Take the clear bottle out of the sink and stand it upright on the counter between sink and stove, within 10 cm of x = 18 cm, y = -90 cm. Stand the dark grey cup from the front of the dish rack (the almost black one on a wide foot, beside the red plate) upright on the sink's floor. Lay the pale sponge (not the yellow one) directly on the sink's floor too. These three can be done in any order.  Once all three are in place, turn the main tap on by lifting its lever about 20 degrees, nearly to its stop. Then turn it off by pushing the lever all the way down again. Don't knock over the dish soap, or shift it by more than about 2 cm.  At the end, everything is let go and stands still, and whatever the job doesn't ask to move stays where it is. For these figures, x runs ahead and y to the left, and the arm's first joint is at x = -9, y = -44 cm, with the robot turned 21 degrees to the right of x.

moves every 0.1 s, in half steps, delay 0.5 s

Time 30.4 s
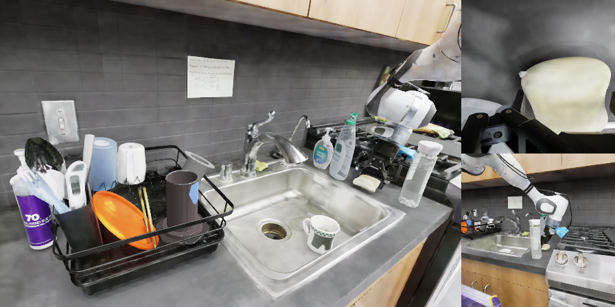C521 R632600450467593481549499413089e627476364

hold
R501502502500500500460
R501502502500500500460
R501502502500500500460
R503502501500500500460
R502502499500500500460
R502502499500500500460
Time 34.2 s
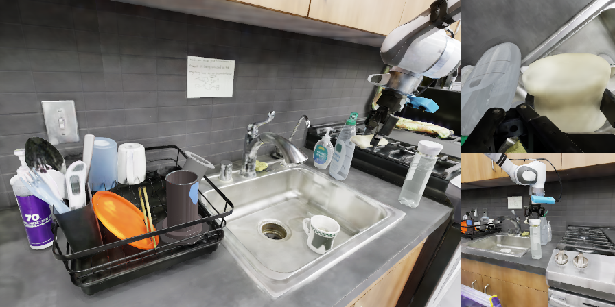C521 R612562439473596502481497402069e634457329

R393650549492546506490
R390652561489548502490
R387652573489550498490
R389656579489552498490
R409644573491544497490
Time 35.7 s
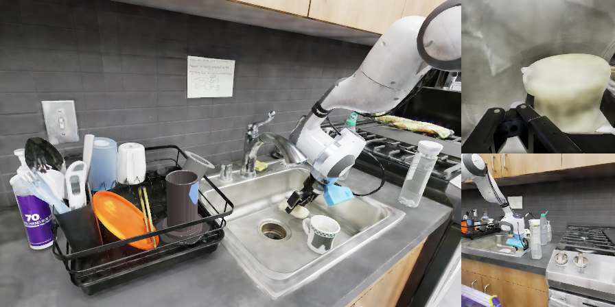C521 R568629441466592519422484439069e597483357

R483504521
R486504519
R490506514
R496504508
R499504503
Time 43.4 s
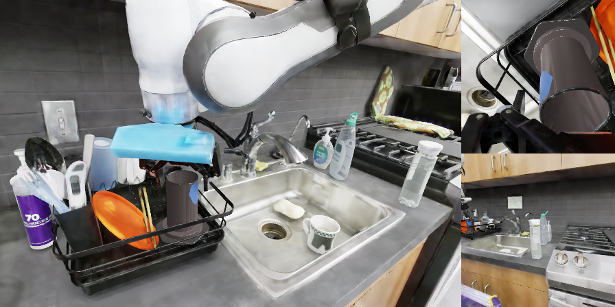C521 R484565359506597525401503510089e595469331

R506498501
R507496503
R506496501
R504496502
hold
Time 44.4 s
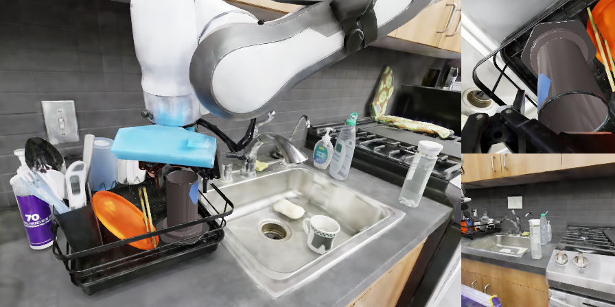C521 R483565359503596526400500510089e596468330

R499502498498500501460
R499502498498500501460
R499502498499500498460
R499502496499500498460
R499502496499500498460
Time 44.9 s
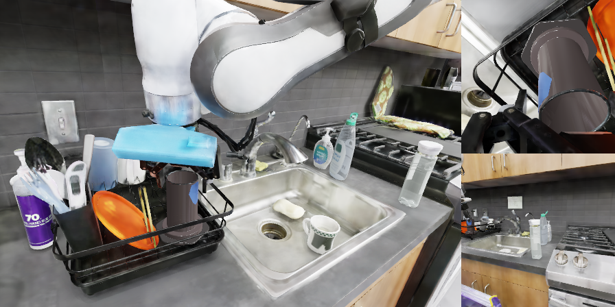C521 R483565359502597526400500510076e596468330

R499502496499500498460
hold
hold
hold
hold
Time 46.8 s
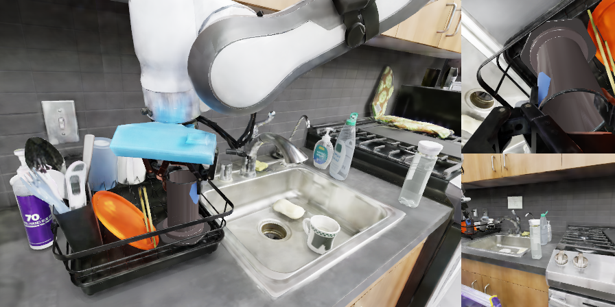C521 R483562357503597525401501511063e597467329

R550362539508502531490
R584392540508502523490
R632446540506500508490
R668484540503500498490
R685524543503500491490
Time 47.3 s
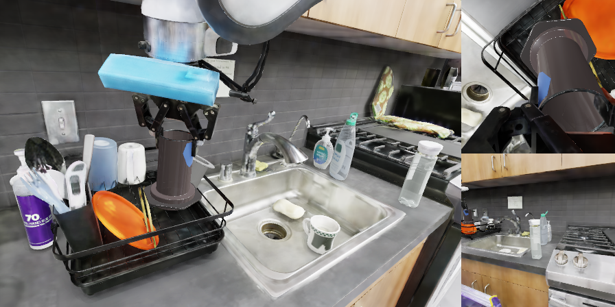C521 R480537357491596525402487514063e605462322

R690548544504500485490
R679576549506500487490
R667594552508498490490
R642616559508498497490
R624630564510498501490
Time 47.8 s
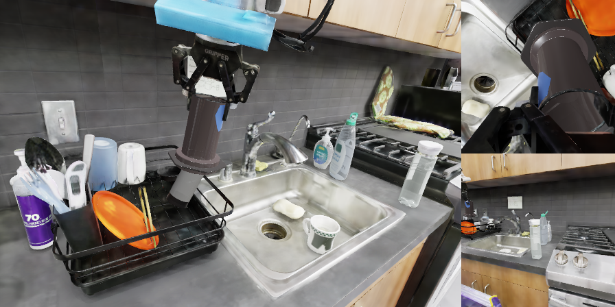C521 R500527362490597523402486515063e620456311

R603642561508500502490
R589648561510500501490
R574654554510500501490
R558660548507500500490
R543660539504502499490
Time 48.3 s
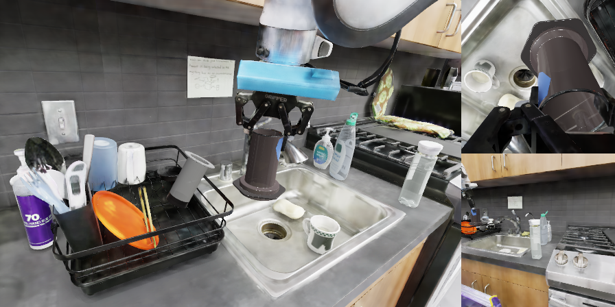C521 R527548370501597523401497516063e629454303

R530658531
R513636523502502503490
R503616515
R495586511502502506490
R491564511502502506490
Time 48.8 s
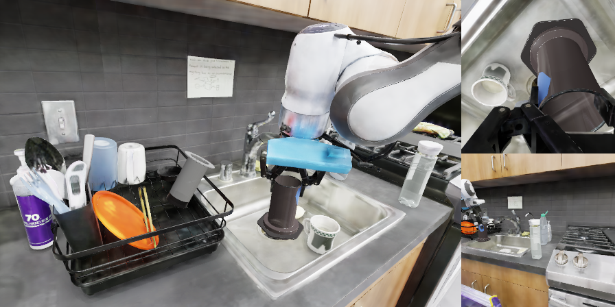C521 R542578377505597525401501517063e625455309

R488544515503500508490
R488532518504500509490
R488522518504500509490
R489518517503500508490
R488512515503498508490
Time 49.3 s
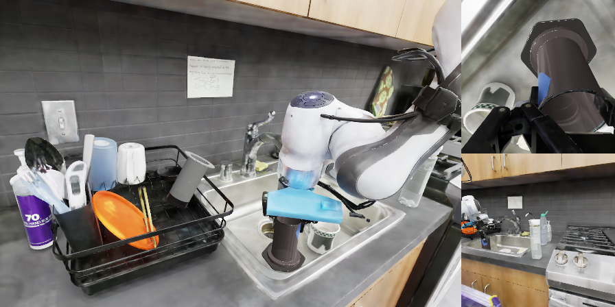C521 R546601378508597524402504519063e616458324

R489508512503498508490
R489506509503498508490
R490506507501498509490
R492506506501500509490
R492506506500500507490
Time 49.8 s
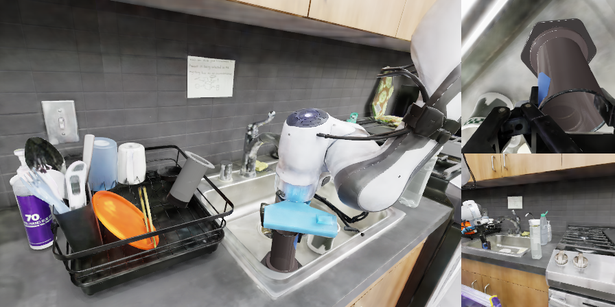C521 R545607379508597524402504519063e613460330

R492506506500498507490
R492506506500498507490
R493506504500498507490
R498504501
R501504497
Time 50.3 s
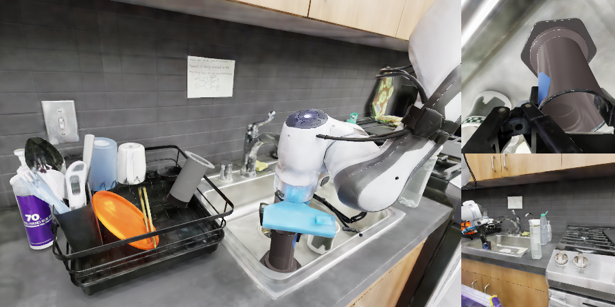C521 R545607380508596525402503519063e613461331

R504504495
R504504495
R504504495
R502502496500500500526
R502502496500500500526
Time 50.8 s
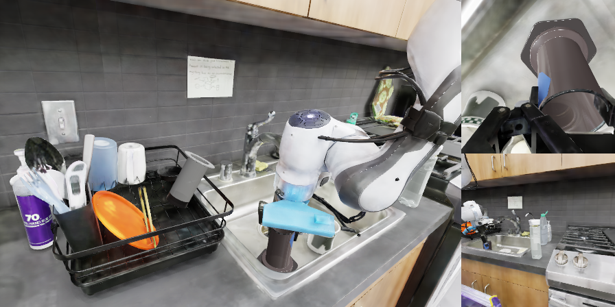C521 R544607381504597525402500518063e613461332

R502502499499500498526
R501498502500500500519
R498464501500500500511
R496434501
R499394498506496501500
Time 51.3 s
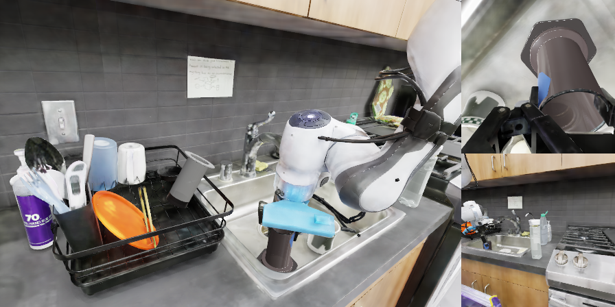C521 R544608381504597525402500518069e613461332

R508362497510490501500
R530330502518480498500
R554310505525472498500
R569302514531466499500
R580302519533462499500
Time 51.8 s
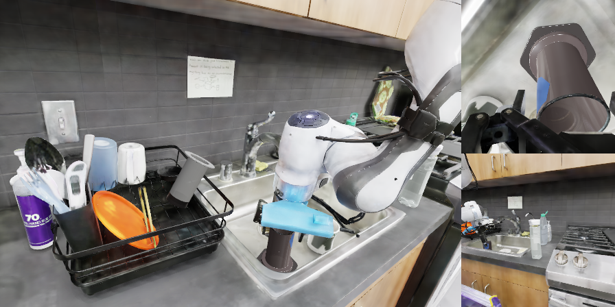C521 R542606380503597523402498519088e614460328

R584310536533458499500
R580320548533456499500
R558342572532454501500
R534362590532452501500
R502390611530452502500
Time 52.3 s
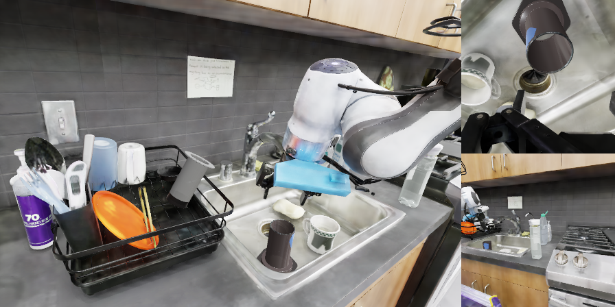C521 R542576385493593535400492502088e627455309

R480412629530452502500
R462428645529454500500
R451440657528454498500
R443456656524458496500
R439468651521462496500
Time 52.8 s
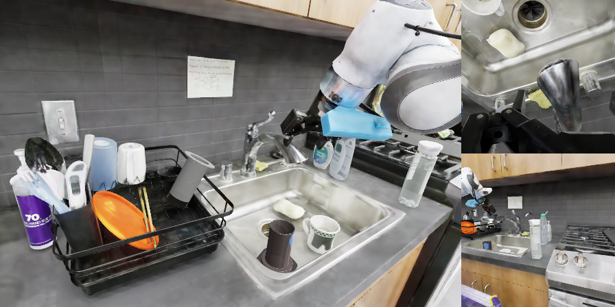C521 R550547402478584550404491473088e641455297

R439492622515474497500
R442512594511482498500
R449522565508488497500
R459522547505492497500
R472506530503496498500
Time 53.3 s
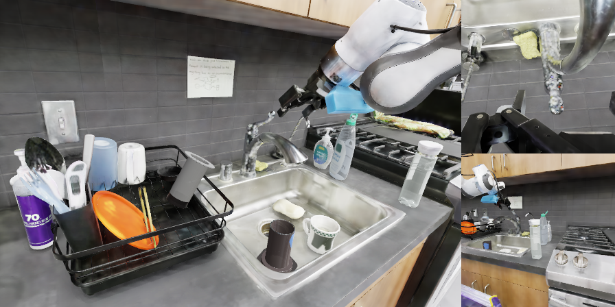C521 R544537428463574556415496448088e636454310

R484490520
R491480511
R494476506
R497476502
R496478501
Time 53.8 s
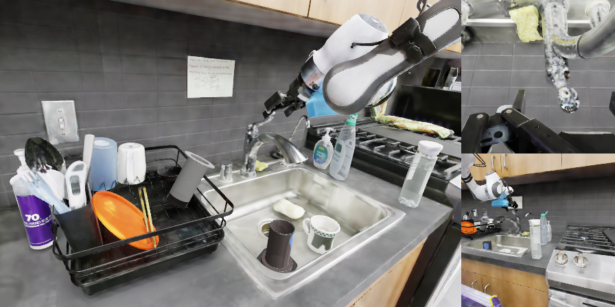C521 R537544441460573556418500442088e626456323

R497482499
R499486496
R501492494
R503496493
R504498492
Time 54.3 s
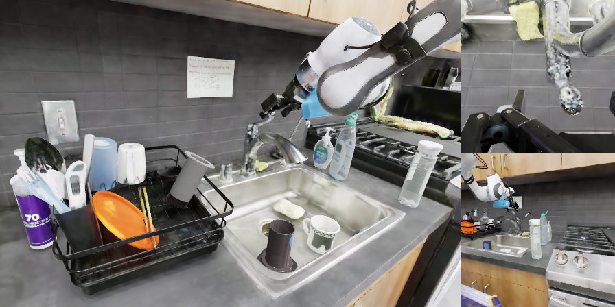C521 R536543443460572556418500442088e624457325

R504500492
R504502492
R504504492
R504504492
R503504493
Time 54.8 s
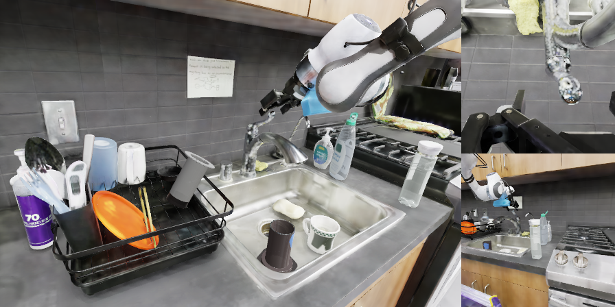C521 R535541443459572557419500442088e624456325

R502502496
hold
hold
hold
hold
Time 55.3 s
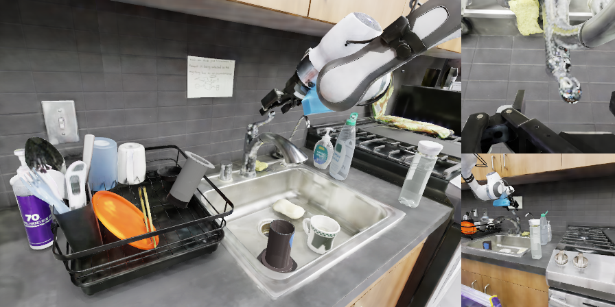C521 R535541443460572556419500442088e625456324

R499502498501500502460
R498502497501500502460
R499502498501500502460
R498500501501500502460
R499498503501500502460
R499498503501500502460
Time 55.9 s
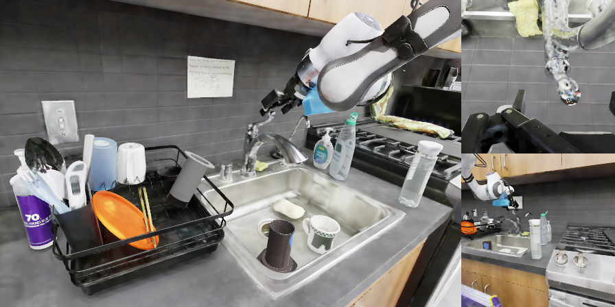C521 R535541442460572556419500442085e625456324

R498498501501500502460
R498498501501500502460
R498498501501500502470
R498498501501500502477
R498500501501500502477
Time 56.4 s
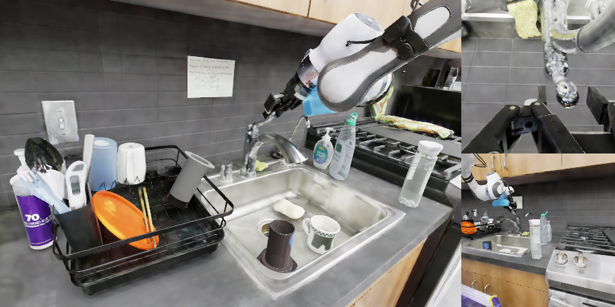C521 R536542442460573556419500442039e625456324

R498500501501500502477
R493492507504500502490
R490486514505500504490
R486480519508500504490
R482474524509500506490
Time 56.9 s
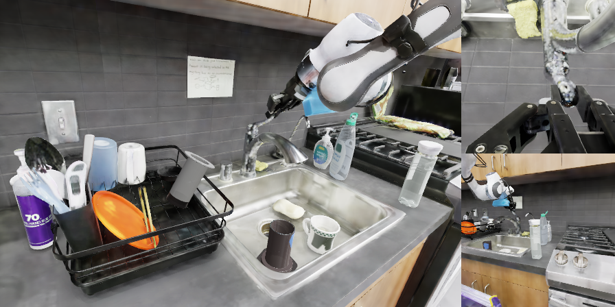C521 R535542442460573556419500442023e625456324

R477470530510500508490
R474464537513500508490
R470462542513500508490
R466460547513500508490
R464460548513500508490
R466462549513500508490
R469468544512500507490
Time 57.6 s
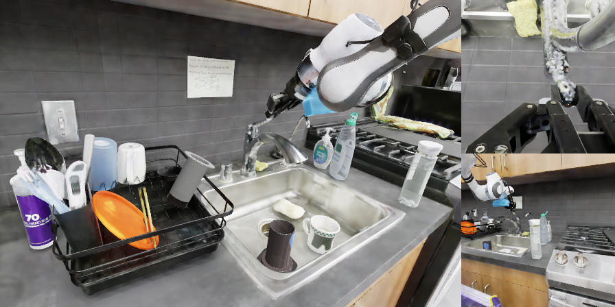C521 R535541442459572556419500441023e625456324

R473474539509500506490
R476478535508500504490
R477480534507500503490
R478480532507500503490
R479482530507500503490
